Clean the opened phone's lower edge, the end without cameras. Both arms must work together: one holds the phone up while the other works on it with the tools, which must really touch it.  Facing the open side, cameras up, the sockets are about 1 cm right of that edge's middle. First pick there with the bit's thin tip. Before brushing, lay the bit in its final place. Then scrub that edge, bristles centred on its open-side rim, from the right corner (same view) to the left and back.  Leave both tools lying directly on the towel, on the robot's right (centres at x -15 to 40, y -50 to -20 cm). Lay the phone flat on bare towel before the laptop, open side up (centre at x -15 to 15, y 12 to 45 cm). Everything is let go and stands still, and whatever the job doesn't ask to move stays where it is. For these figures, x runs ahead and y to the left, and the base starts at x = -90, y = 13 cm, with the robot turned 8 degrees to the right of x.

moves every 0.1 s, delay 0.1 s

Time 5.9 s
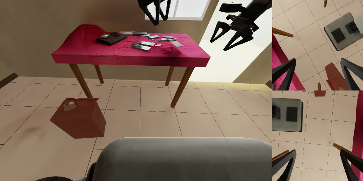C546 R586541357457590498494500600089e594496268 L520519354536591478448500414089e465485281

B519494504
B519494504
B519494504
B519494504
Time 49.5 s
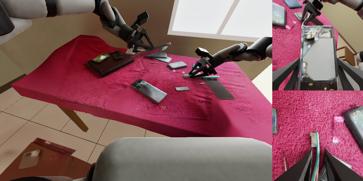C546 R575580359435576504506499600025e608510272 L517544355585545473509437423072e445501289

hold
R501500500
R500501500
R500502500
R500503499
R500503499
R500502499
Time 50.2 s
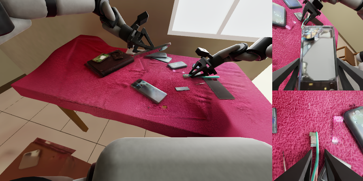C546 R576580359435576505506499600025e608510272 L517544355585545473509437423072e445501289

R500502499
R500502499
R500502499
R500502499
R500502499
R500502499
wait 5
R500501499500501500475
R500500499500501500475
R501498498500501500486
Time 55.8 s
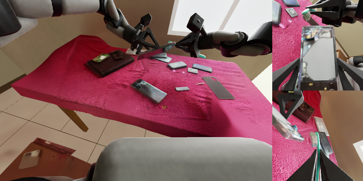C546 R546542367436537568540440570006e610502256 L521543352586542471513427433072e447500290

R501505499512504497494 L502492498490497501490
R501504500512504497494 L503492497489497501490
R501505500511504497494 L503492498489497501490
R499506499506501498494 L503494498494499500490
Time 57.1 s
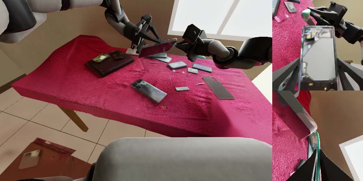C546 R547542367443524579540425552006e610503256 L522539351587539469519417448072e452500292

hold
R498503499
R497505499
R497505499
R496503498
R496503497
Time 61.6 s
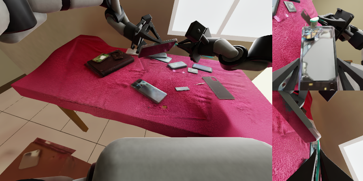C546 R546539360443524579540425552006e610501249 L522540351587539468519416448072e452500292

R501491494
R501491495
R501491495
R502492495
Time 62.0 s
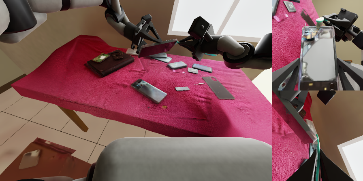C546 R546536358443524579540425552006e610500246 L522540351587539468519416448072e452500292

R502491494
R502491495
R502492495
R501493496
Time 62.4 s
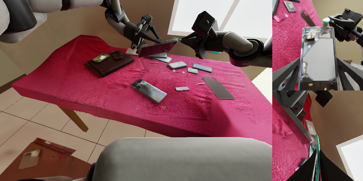C546 R547533356443524579540425552006e610500242 L522540351587539468519416448072e452500292

R501494497
R501494497
R502493496
R502493497
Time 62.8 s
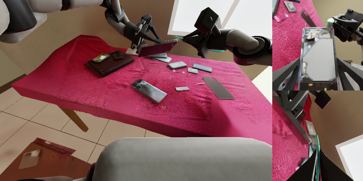C546 R547531354443524578540425552006e610500240 L522540351587539468519416448072e452500292

R501495499
R501497501
R501498501
R501498501
R502498501
R502499501
R502499501
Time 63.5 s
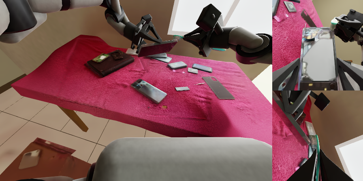C546 R547530354442524578540425552006e610500239 L522540351587539468519416448072e452500292

R502499501
R502499501
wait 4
R501501501
R500503501
R499506503
R499509504
R498512505
R498512506
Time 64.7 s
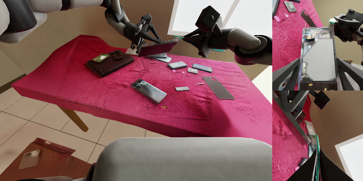C546 R547531355443523579541425552006e610500240 L522540351587539468519416448072e452500292

R497512505
R497511504
R498510503
R498509503
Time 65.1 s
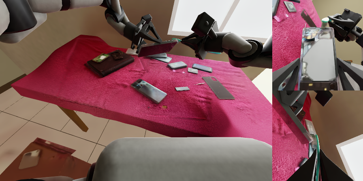C546 R547534357443524579541425552006e610500243 L522540351587539468519416448072e452500292

R497510503
R497510503
R498507501
R499504500
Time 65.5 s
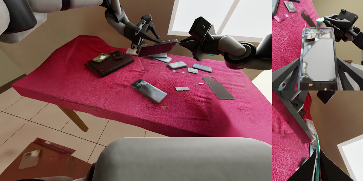C546 R547537358443524579541425552006e610501245 L522540351587539468519416448072e452500292

R499503500
R499503500
R499503500
R499502500
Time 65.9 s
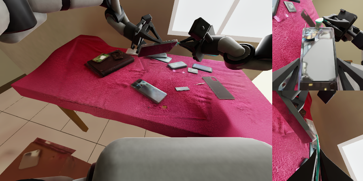C546 R546537358443524579540425552006e610501246 L522540351587539468519416448072e452500292

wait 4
R501497497
R501494495
R502492493
R502489493
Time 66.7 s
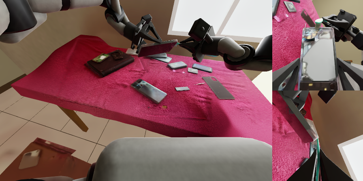C546 R547537357443523579540424552006e610501245 L522540351587539468519416448072e452500292

R502490493
R502491494
R501492494
R501492494
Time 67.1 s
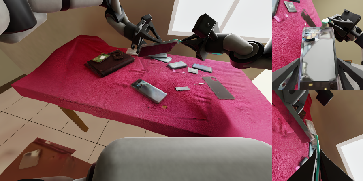C546 R548534355443523579540424551006e610500242 L522540351587539468519416448072e452500292

R501491494
R501492495
R500494496
R500496498
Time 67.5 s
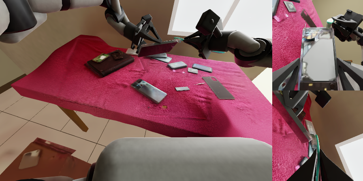C546 R548532354443523579540424551006e610500239 L522540351587539468519416448072e452500292

R499497498
R499497498
R499497498
R499497498
R499498499
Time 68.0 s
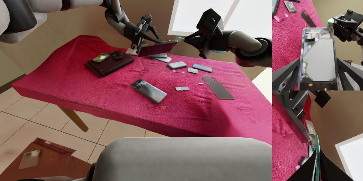C546 R548532354443523579540424551006e610500239 L522540351587539468519416448072e452500292

R499498499
hold
hold
hold
hold
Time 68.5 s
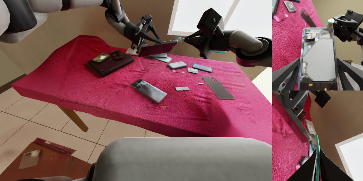C546 R548532354443524579540425552006e610500238 L522540351586539468519416448072e452500292

R499498498
R499496497
R498498498
R497501500
R496506502
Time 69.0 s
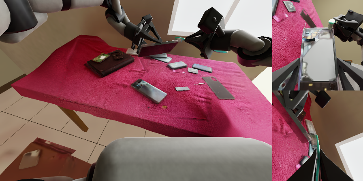C546 R549531353444524579540425552006e610500238 L523540351586539468518416448072e452500292

R497508504
R496510505
R496512506 L501499499
R497513506 L502498499
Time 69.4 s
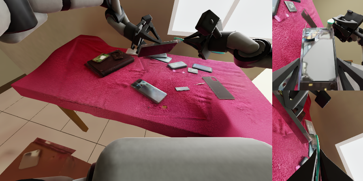C546 R548533354444523579541424551006e610500240 L522540351586540468519417448072e452500292

R497514506 L502498499
R498514505 L501498499
R498514505 L501498499
R498514505
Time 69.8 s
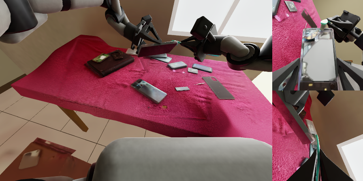C546 R547536356443523579541424551006e610501244 L522540351586539469519417448072e452500292

R497515506 L501498499
R498515506
R498515505
R498514504 L501498500
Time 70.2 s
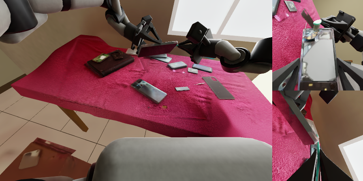C546 R546539358443523579541424551006e610501247 L522540351586539468519416449072e452500292

R498514504
R498512504
R499512503
R499512503
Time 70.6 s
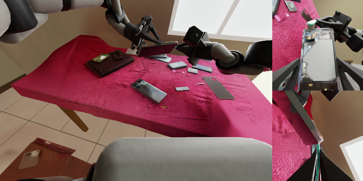C546 R545542360443523579541424551006e610502250 L522540351586540468519417448072e452500292

R499513503
R499511502
R499508501
R500506500
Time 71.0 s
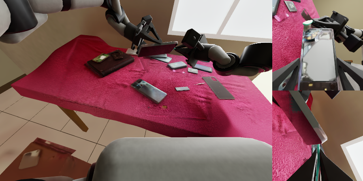C546 R545544360443523579541424551006e610502252 L522540351586540468519417448072e452500292

R500506500
R501506501
R501506501
R500506500
R500504499
R500503499
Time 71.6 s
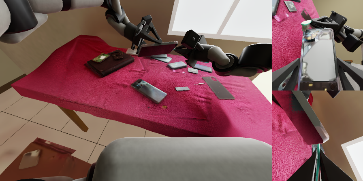C546 R545544361443523579541424551006e610503253 L523540351586539468519417448072e452500292

R500502500
hold
R501502499
R501502499
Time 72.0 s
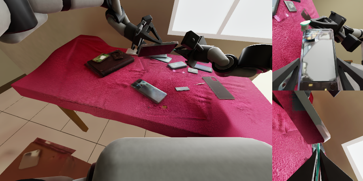C546 R545545361443523579541424551006e610503253 L523540351586539468519417448072e452500292

R502503499
R503504499
R502504499
R502502499
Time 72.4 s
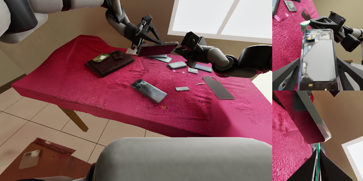C546 R545546361443523579541424551006e610503253 L523540351586539468519417448072e452500292

hold
R501497500
R501497500
R501497500
R500498500
R500498500
R500498500
R500498500
R499498500
R499498500
R499498500
R505497505
R511495509
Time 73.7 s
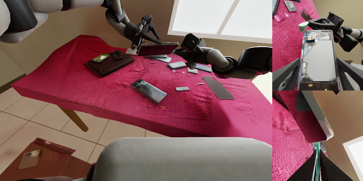C546 R545547360443524579540425552006e610503253 L523540351586539468519417448072e452500292

R524497512
R535498513 L498503500
R531501501497502501495 L488510496504502502490
R520504487493499501495 L479515493509504501490
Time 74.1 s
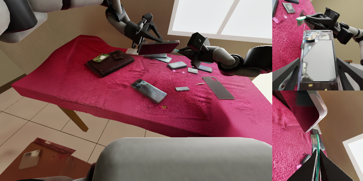C546 R552548363442526577539426554006e611503252 L523539351587538468517417447072e451499292

R512506476489496502495 L469518490513506501490
R514508472487496502495 L464519491515506501490
R512502483492499502495 L475513494509504501490
R512501483492499502495 L476513493509504500490
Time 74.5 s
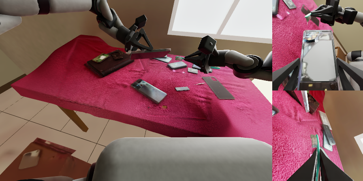C546 R557552354436537568535436568006e611503244 L513544347584544469512428432072e443499286

R511505476488497502495 L472516491513507500490
R511503482492499502495 L479514490509505500490
R513503484492500502495 L473516494509503501490e479506485
R511506477489497503495 L472517491513506500490e476507481
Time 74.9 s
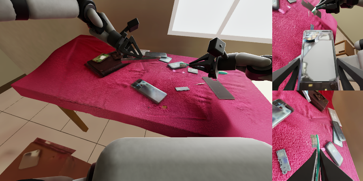C546 R559556345433545558532447578006e611503237 L505549344582549469506440421072e436499280

R510504482492498502495 L478515493509504500490
R513504484492499501495 L474515493509503500490
R512506477489497502495 L471519490513506501490
R512504483492499502495 L479515490509505501490
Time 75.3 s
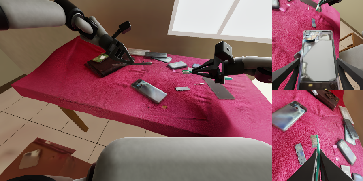C546 R561559336428552546526459587006e610503232 L496552342580553472499455411072e430501273

R513505484491500502495 L475516492509503500490
R512507478488498502495 L472518490513506500490
R512505484492499501495 L478515491509505500490
R513505484492500501495 L474517491508503501490
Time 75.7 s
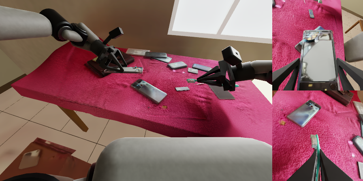C546 R564562327425557533521473594006e610503227 L487558338578558475491470405072e425502266

R514508478488498501495 L472519489512506500490
R513506484491500501495 L480514491509505500490
R513507487492500501495 L476517492508503500490
R511510482490499501495 L474520490511505500490
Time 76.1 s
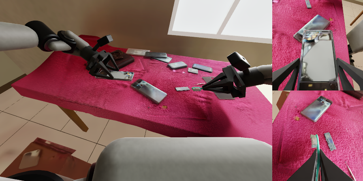C546 R566565318423560521516486598006e609503224 L478562335576561478485485402072e422503261

R511509487492501501495 L481517492508504500490
R509511493495502501495 L484519494505501501490
R508513496496501501495 L487520496506502500490
R507514495496501501495 L489518497505501500490
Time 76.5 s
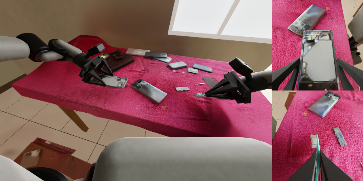C546 R569570313422562513514496599006e609503223 L471568332575563480477496403072e420505258

R505511499 L492518498
R503510501 L495517499501499500490
R504510502 L498515500
R503508503 L498514500
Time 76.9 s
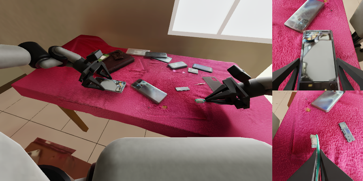C546 R570574311421561510513500599006e609504225 L469573332575564482476500403072e419507259

R503505504 L499510500e496506500
R503505505 L499510500e496505500
R504506505 L501510499
R504507504 L498512499
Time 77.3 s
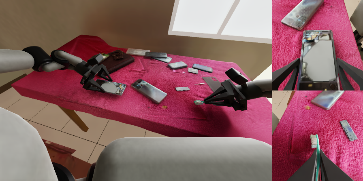C546 R569576311421561510513500599006e610504226 L469576332575563481475501403072e418509260

R504506504 L499511501
R504503504 L499509500
R504501504 L500506500
R504501504 L500504500
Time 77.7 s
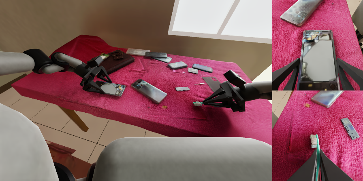C546 R570578311421561510513500599006e610504227 L468578332575564482476500403072e418509260

R503501504 L500504500
R503500504 L500504500
R502500503 L500504500
R502500502 L500502499
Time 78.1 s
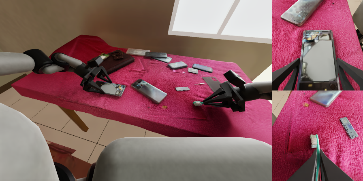C546 R570578311422561512514499599006e610504227 L468578332575564482477500403072e418509260

hold
hold
hold
R500499500500500500540 L500500500500500500518
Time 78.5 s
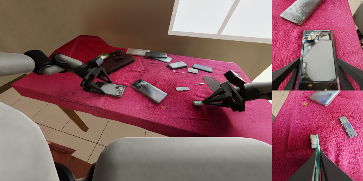C546 R570579312422561512514499599006e610504228 L468579332575564483477500403072e418510260

R500499500500500500540 L500500500500500500518
R500499500500500500540 L500500500500500500515
R500499500500500500534
R500499500500500500521
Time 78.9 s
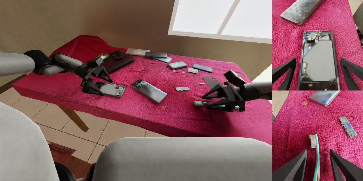C546 R570579312422561512514499599052e610504228 L468579332575564483477500403088e418510260

R500499500500500500510
hold
hold
hold
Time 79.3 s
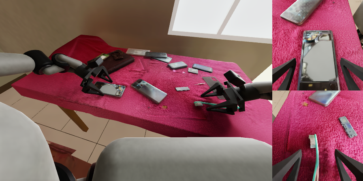C546 R570579312422561512514499599067e610504227 L468579332575564483477500403088e418509260

hold
R500490500 L500490500
R500480501 L500480500
R501472504501497499500 L501469499
R502469508502496497500 L499462500
R503479514503493494500 L499459501
